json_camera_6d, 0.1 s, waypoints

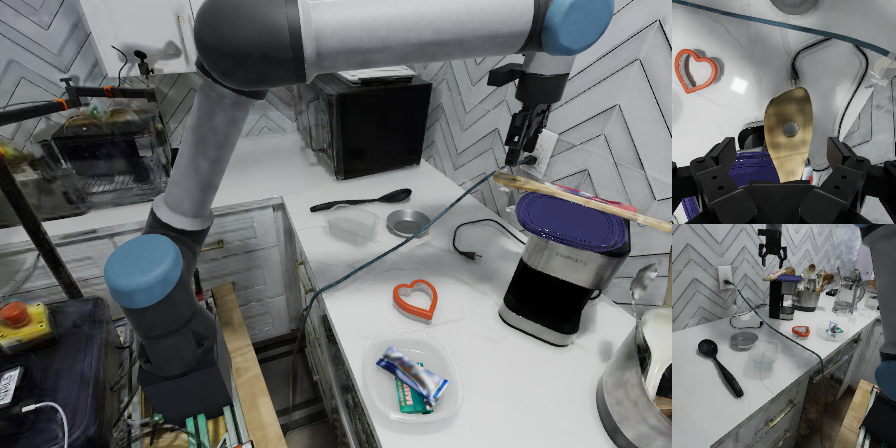R 370 -139 661, 5 82 57, 71 -43 56, 80. Camera 603, -1 -81 -58
{"arm": {"position": [0.370, -0.139, 0.661], "rotation": [-0.704, -0.380, 0.600, 0.708, -0.432, 0.558], "gripper": 0.080}}

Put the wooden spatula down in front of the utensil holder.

{"arm": {"position": [0.373, -0.139, 0.666], "rotation": [-0.704, -0.381, 0.600, 0.709, -0.434, 0.556], "gripper": 0.079}}
